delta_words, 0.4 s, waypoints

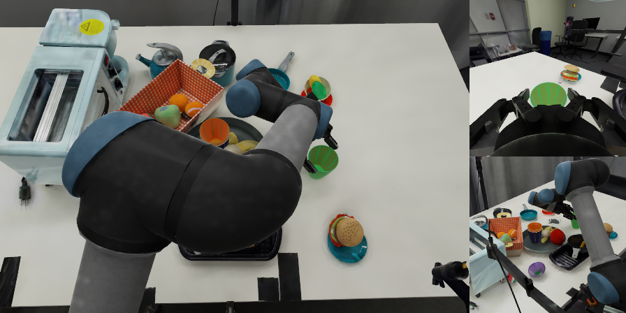R 231 727 368, 67 42 -62, -68 0 -74, 85. Camera 811, 0 89 46, 100 0 0

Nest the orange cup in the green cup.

R left 29 up 54 away 13 tipaway 2 ccw 2 tipleft 3 open 1
